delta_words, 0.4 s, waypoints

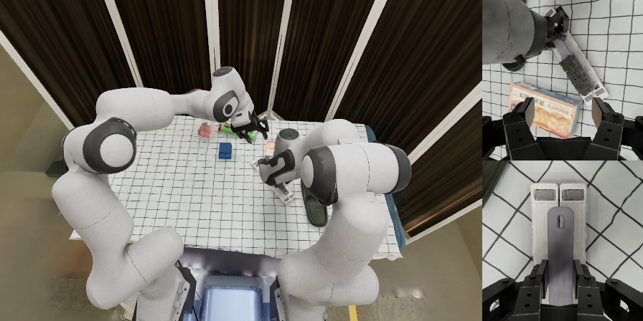R 198 1060 574, 3 100 -5, -81 0 -58, 23. L 89 863 669, 41 91 -12, -91 41 -2, 56. Camera 1109, 2 84 54, 100 -3 0

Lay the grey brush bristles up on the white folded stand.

R down 11 away 1 close 23 L right 0 tipaway 0 close 1
